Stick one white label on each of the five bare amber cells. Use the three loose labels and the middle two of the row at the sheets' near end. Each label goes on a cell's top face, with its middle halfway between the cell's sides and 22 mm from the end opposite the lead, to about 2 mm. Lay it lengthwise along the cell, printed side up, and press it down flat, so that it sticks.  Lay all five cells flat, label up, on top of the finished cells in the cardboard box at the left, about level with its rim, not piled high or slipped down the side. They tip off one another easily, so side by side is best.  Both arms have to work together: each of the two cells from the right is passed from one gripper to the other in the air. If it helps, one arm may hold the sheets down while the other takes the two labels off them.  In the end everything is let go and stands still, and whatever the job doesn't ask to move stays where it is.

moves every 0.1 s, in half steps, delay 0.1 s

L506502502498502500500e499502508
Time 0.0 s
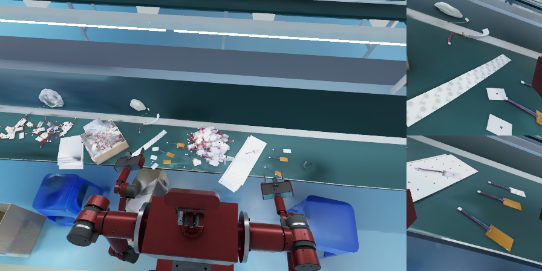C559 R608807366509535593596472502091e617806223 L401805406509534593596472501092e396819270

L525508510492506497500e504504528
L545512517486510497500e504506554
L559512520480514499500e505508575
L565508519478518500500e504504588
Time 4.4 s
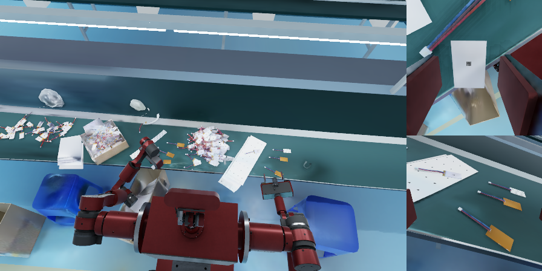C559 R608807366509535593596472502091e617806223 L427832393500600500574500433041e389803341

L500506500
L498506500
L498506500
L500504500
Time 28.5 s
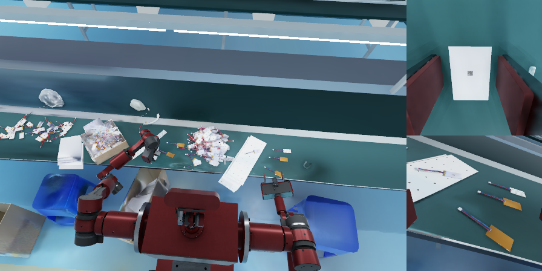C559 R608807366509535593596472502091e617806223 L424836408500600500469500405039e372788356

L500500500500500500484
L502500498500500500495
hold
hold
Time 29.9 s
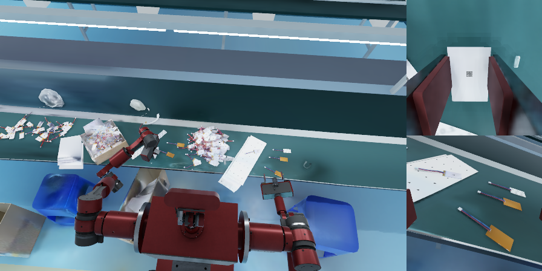C559 R608807366509535593596472502091e617806223 L424830408499600500468500405026e374785358

L533502508500502498500e529500508
L607504524500510498500e594496527
L658500529500516500500e642484536
L633492522502514500500e618480527
L560492508502506500500e551490510
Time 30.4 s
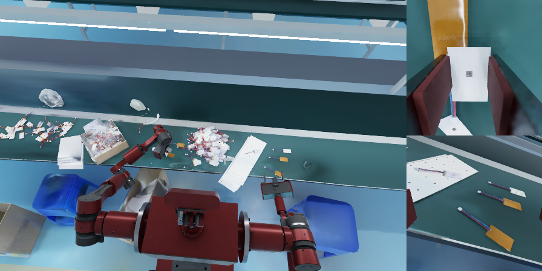C559 R608807366509535593596472502091e617806223 L446831412500600500462500408026e390784362

L510496501
hold
hold
hold
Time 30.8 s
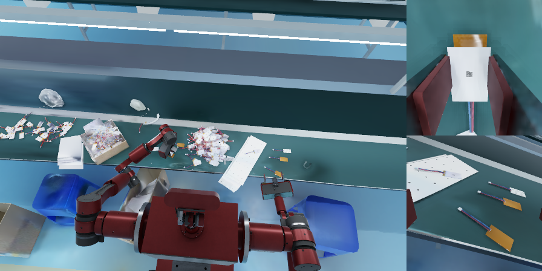C559 R608807366509535593596472502091e617806223 L451830413500600501460501408026e396783363

L502502500
L504504498
L504504498
L504504498
L504504498
L504504498
hold
L502502500
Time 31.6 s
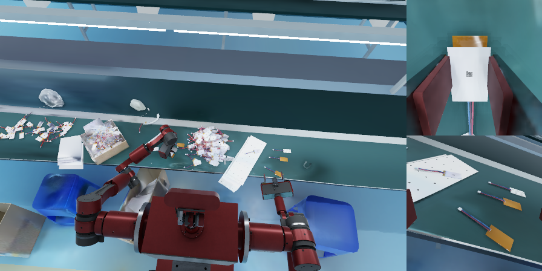C559 R608807366509535593596472502091e617806223 L451831412499600501460500408026e397783363

L502504500
L500506500
L500506500
L500506500
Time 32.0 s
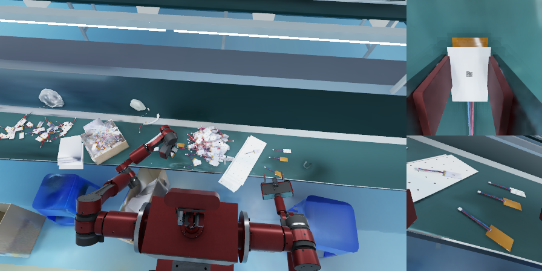C559 R608807366509535593596472502091e617806223 L451832412499600501460501408026e397784363

L500506500
L500504500
hold
hold
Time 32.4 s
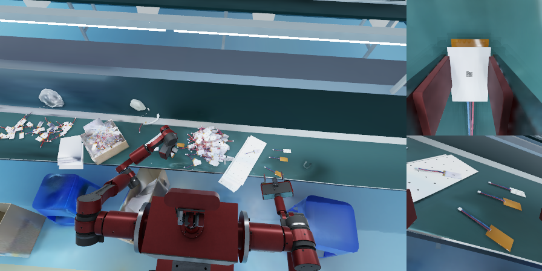C559 R608807366509535593596472502091e617806223 L451832412499600501461501408026e397784362

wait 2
L504504498
L506508496
L502506498
L500504500
L500506500
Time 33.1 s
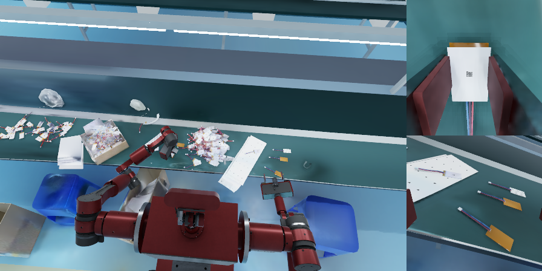C559 R608807366509535593596472502091e617806223 L452834412499600501460501408026e397785362

L500508500
L500508500
L500508500
L500506500
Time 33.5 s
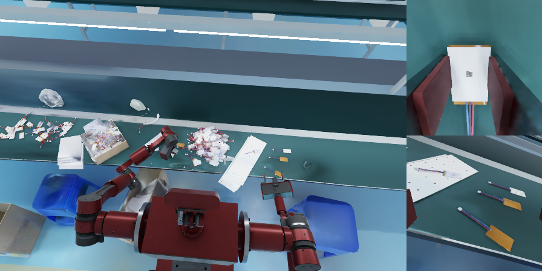C559 R608807366509535593596472502091e617806223 L452835412499600501461501408026e397785362

hold
L500502500500500500514
L500502500500500500508
hold
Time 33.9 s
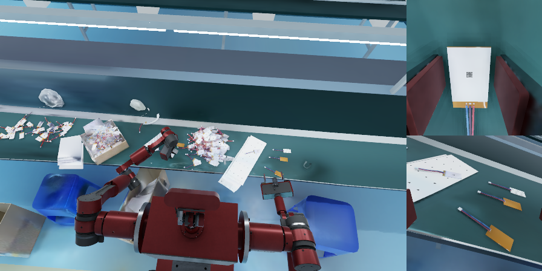C559 R608807366509535593596472502091e617806223 L452836412499600501461501408036e397785362

hold
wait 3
L500488500
L500476500
L500484500
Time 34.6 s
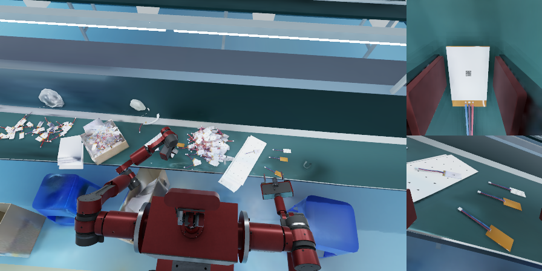C559 R608807366509535593596472502091e617806223 L452835412499600501460500408034e397785362

hold
hold
hold
L500500500500500500474
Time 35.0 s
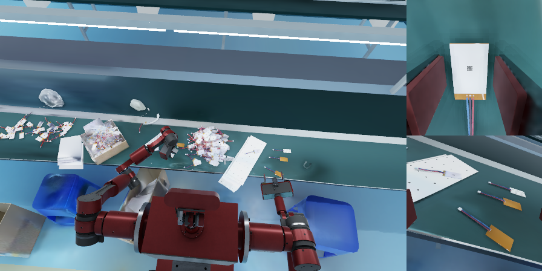C559 R608807366509535593596472502091e617806223 L452833412499600501460501408034e397784362

L500500500500500500474
L500500500500500500495
hold
hold
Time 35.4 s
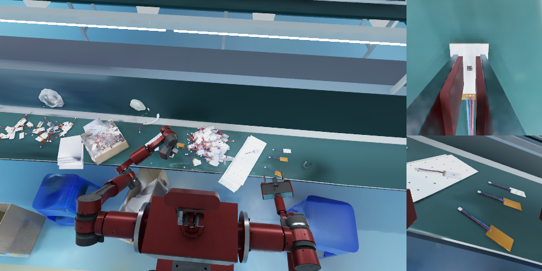C559 R608807366509535593596472502091e617806223 L452833412499600501460501408009e397784362

hold
L498506502
L496510502
L496510502
L496508502
L498508500
L500508500
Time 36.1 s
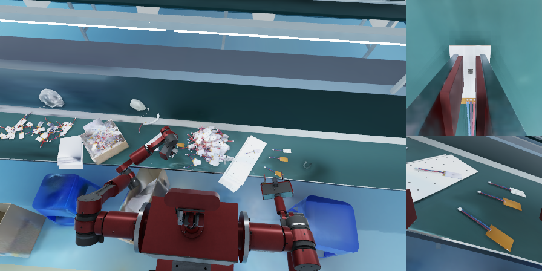C559 R608807366509535593596472502091e617806223 L452835412500600501460501408009e397785362

L500506500
L500496500
L500486500
L496486502500500500534
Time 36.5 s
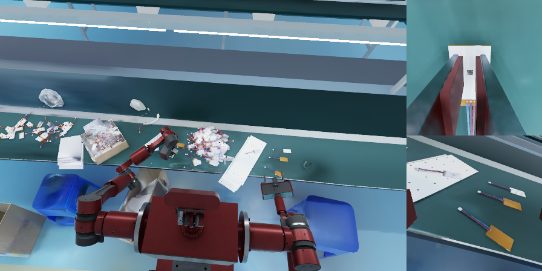C559 R608807366509535593596472502091e617806223 L452835412500600501460501408009e397785362

L494490504500500500534
L496496502500500500510
hold
hold
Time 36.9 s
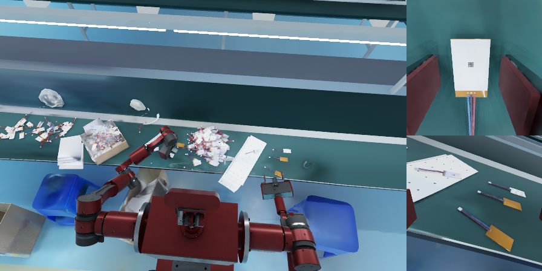C559 R608807366509535593596472502091e617806223 L451833413500600501460501408043e396784362

hold
L498508500500500500495
L494514502500500500495
L496510500
L498508500
L500510500
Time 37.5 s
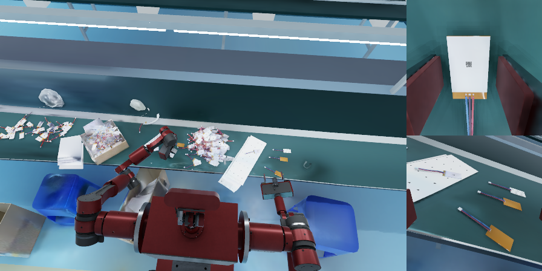C559 R608807366509535593596472502091e617806223 L450835413500600501460501408039e396785362

L500508500500500500483
L500502500500500500483
L500500500500500500495
L500500500500500500495
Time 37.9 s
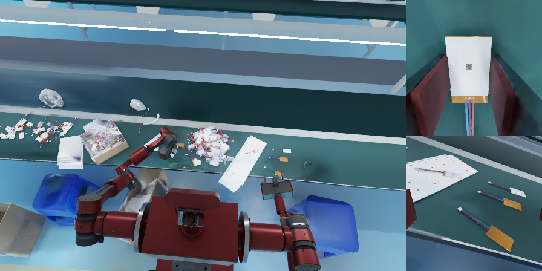C559 R608807366509535593596472502091e617806223 L450836413500600501461501408027e396785361

L500500500500500500495
L500488500500500500505
L500476500
L500472500
L500472500
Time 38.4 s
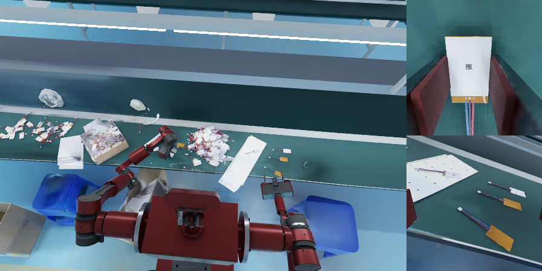C559 R608807366509535593596472502091e617806223 L450833413499600501460501408027e396785362

L500480500
L500492502
hold
hold
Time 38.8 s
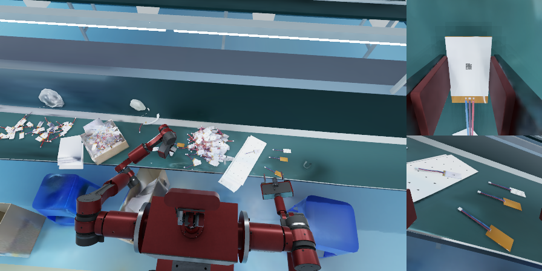C559 R608807366509535593596472502091e617806223 L450830413499600501460501408027e396783363

hold
L498500502e498498502
L487498509500492500500e494496504
L473494518500480502500e489490507
L458492527500472504500e483486511
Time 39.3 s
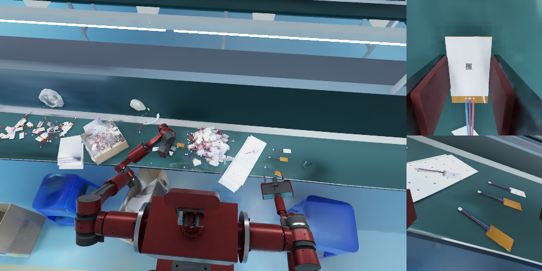C559 R608807366509535593596472502091e617806223 L448830414499600501465500406027e395782364

L445488534502464506500e477480512
L433484541502456506500e471476516
L422480547502452506500e467472516
L414474548502446506500e465468518
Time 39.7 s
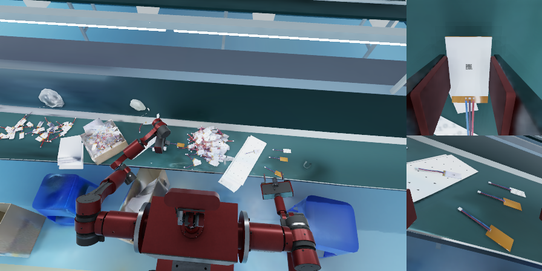C559 R608807366509535593596472502091e617806223 L435827422495600501495500400027e390778366

L406470549504440504500e461466517
L400464549506434504500e457464517
L394460547504432506500e455458517
L391456544504430504500e455456515
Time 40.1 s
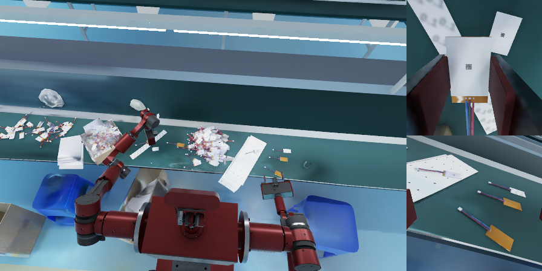C559 R608807366509535593596472502091e617806223 L415820432491600500542504409027e381771370

L389452540506426502500e451456513
L389448536508426503500e451456509
L390446530508426501500e451454507
L392446524506428498500e454454505
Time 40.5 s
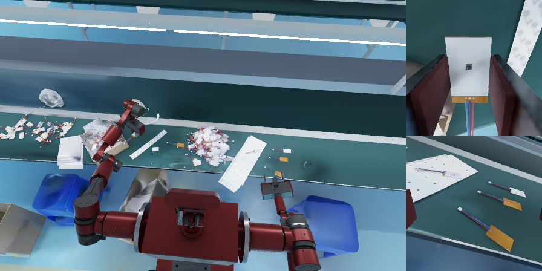C559 R608807366509535593596472502091e617806223 L391810440490599499585508447027e371761372

L396444519506430498500e456452505
L401444515506430498500e456454501
L407448509506434496500e460456499
L416450504506438496500e462460497
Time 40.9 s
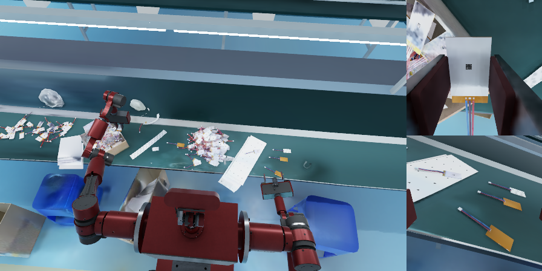C559 R608807366509535593596472502091e617806223 L369799444492600498600508500027e361752373

L422454502504442496500e466462498
L432458501504450494500e470464496
L440462498504456494500e472470494
L450468496502462496500e476474494
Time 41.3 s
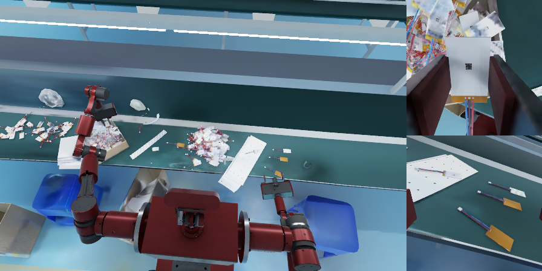C559 R608807366509535593596472502091e617806223 L353789444496600500591504542027e354744372

L462474497502470496500e482478497
L472482496502480496500e486486497
L484490497500488498500e492490497
L494496500e498494500
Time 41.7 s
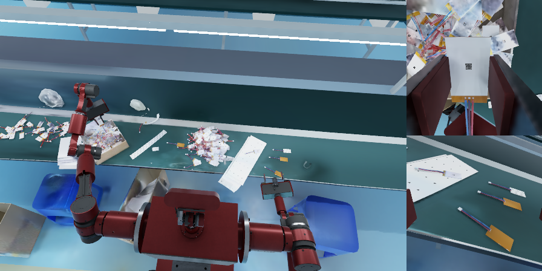C559 R608807366509535593596472502091e617806223 L345785443499600500581501559027e351741371

hold
hold
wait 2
L500556504e500530494
L500662504e504586478
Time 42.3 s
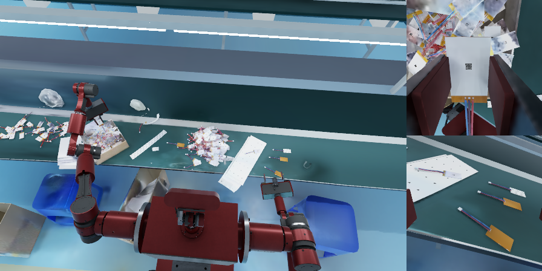C559 R608807366509535593596472502091e617806223 L345786443499600500580500560027e350742370

L500682494e504596470
L501594490e501548484
L500520496
hold
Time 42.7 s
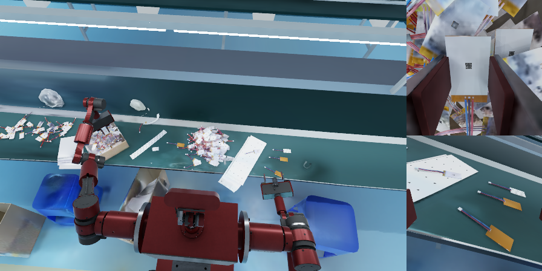C559 R608807366509535593596472502091e617806223 L345812443499600500580501560027e351755367

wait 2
L500508500
L500516500
L500512500
L500510500
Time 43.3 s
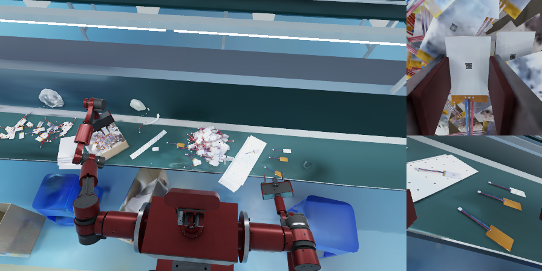C559 R608807366509535593596472502091e617806223 L345813443499600500580500560027e351755367

L500512500
L500508500500500500514
L500502500500500500507
hold
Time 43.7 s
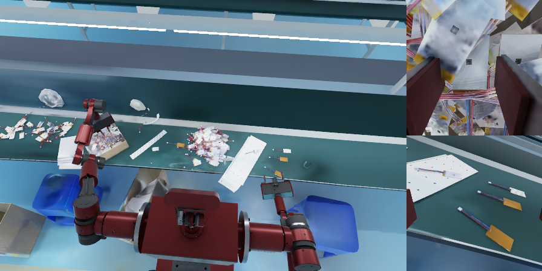C559 R608807366509535593596472502091e617806223 L344815443499600500580501561036e351756366

hold
hold
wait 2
L500490500
L500480500
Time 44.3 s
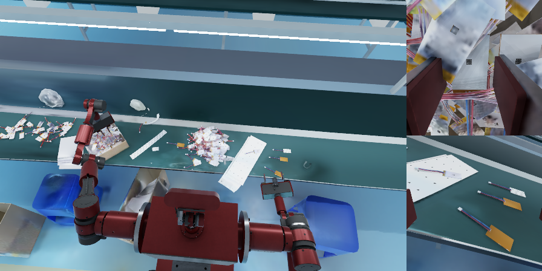C559 R608807366509535593596472502091e617806223 L344815443499600500580501561034e351755366

L500474500500500500508
L500472500500500500508
L500472500
L498484502
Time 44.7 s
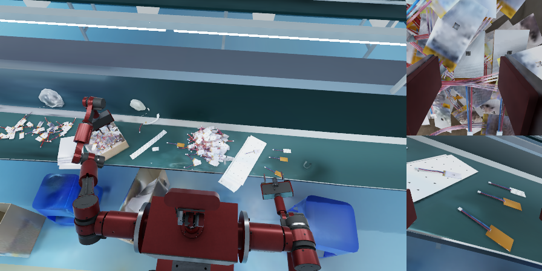C559 R608807366509535593596472502091e617806223 L345810443499600500580501560042e351754367

L500496502
hold
hold
L508502501500508500500e502504500
L530506500500526502500e510510501
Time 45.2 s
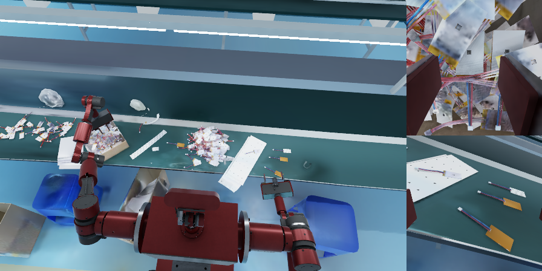C559 R608807366509535593596472502091e617806223 L345808443499600500580501559042e351753367

L558514500498546504500e522520504
L582522498498562504500e532526506
L599524495498574502500e538532505
L605526491496578502500e542532505
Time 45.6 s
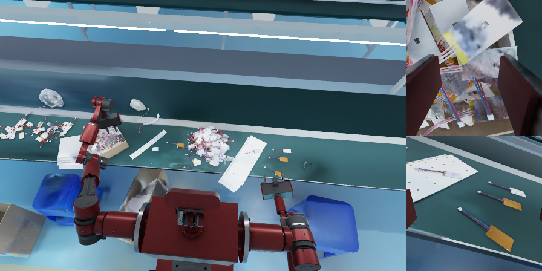C559 R608807366509535593596472502091e617806223 L358811443497600500597503523042e355757368

L603524487496576502500e540530505
L591520484496568502500e536528501
L571516485498552502500e528522500
L545510491500530500500e516514499
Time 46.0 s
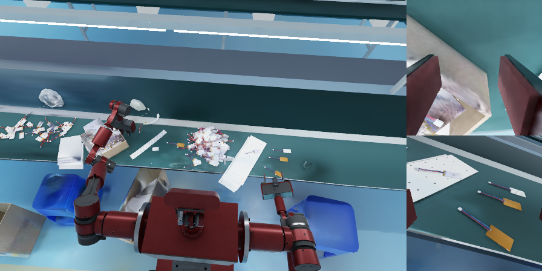C559 R608807366509535593596472502091e617806223 L379816441495600499595505469042e363763369

L516504495500510500500e506506500
hold
hold
hold
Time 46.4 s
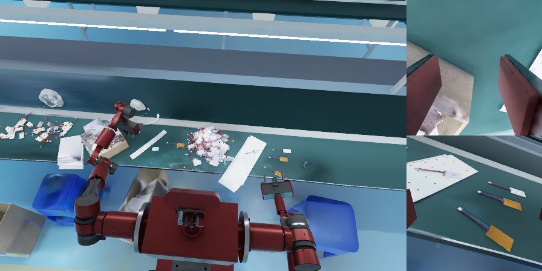C559 R608807366509535593596472502091e617806223 L383817440495600500592505460042e365765368

hold
L506502498500504500500e504500500
L524510496498518500500e510508499
L545520489498534500500e518516497
L566528481498548498500e525526494
L580532474498556498500e531532492
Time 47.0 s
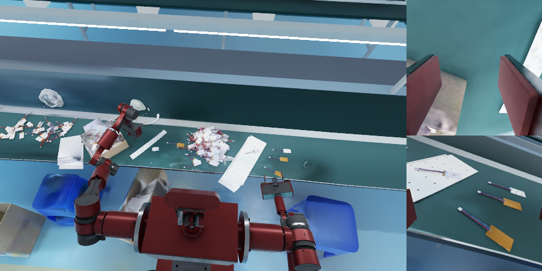C559 R608807366509535593596472502091e617806223 L390819438495600500582504443042e368768368

L590534470498562498500e535534490
L593534465498566498500e537534489
L591532462498564496500e537534487
L587528462498558496500e535532486
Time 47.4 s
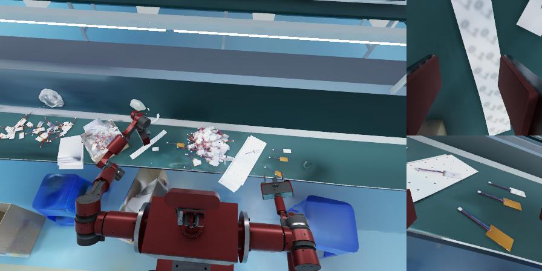C559 R608807366509535593596472502091e617806223 L409826431496600500546502411042e375775366

L575522465500550496500e529526488
L556516472500538496500e521520489
L533510482500522498500e512512495
L511504493500508500500e504504498
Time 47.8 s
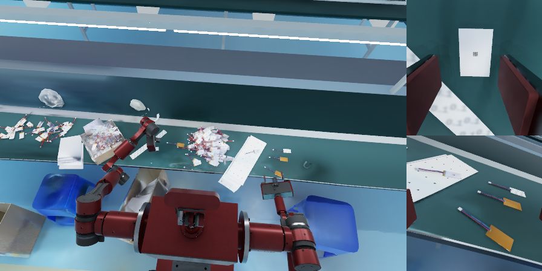C559 R608807366509535593596472502091e617806223 L423831425499600501514501401042e380780364

hold
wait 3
L502502500500498500500
L506504500
L506504500500496500500
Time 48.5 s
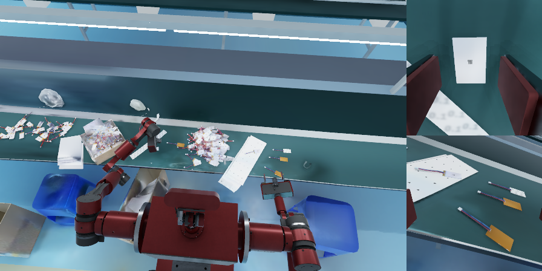C559 R608807366509535593596472502091e617806223 L424831424499600501512501401042e381781364

hold
L500502500
L500504500
L500506500
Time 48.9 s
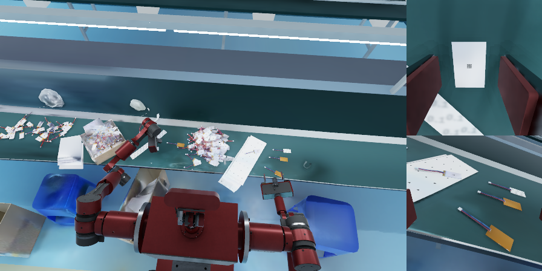C559 R608807366509535593596472502091e617806223 L425832424499600501513501401042e381781363

L500506502
L500506500
L500506500
L500506500
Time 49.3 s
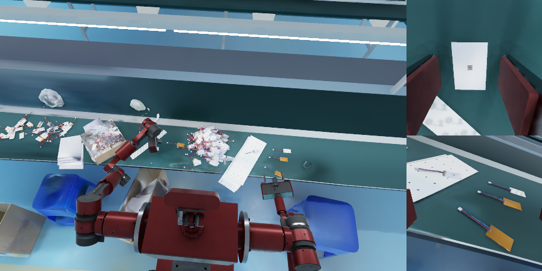C559 R608807366509535593596472502091e617806223 L425833424499600501513501401042e381781363

L500506500
L500506500
L500506500
hold
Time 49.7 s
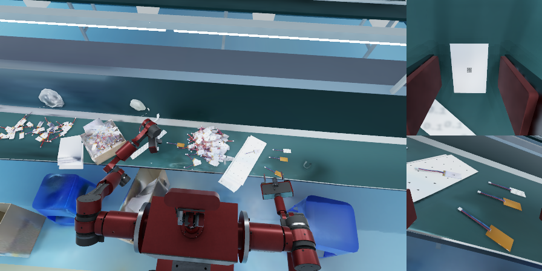C559 R608807366509535593596472502091e617806223 L425834424499600501514501401042e381782363

hold
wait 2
L500506502500500500495
L500512502500500500495
L500512500
